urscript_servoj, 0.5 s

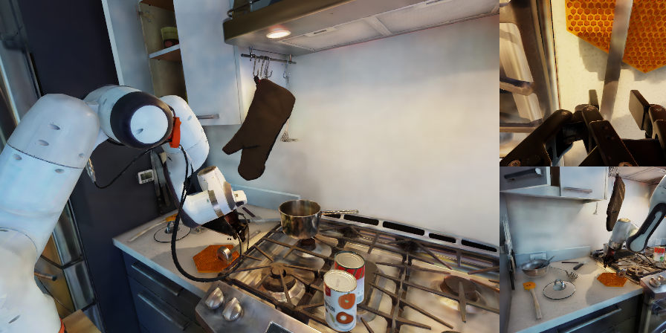R joints -24 34 23 -120 -58 169 46, 644 43 50, 36 1 -93, -4 100 -1, 36. Camera -9 -575 573, 75 61 -25, 61 -79 -9
servoj([-0.4244, 0.5902, 0.4088, -2.0858, -1.0138, 2.9488, 0.8012])
rq_move(150)

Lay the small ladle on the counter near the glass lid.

servoj([-0.4169, 0.6031, 0.3992, -2.0795, -1.0349, 2.9616, 0.8279])
rq_move(151)
